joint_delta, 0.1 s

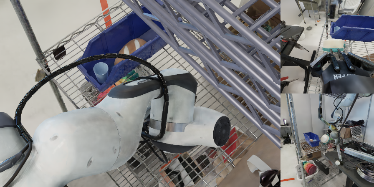R joints -11 46 5 -92 44 113 45, 635 88 128, -14 70 -70, 98 20 1, 26. Camera 357 -274 1140, 28 35 -89, 79 -61 0

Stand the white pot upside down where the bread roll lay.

R524505464505455553524474
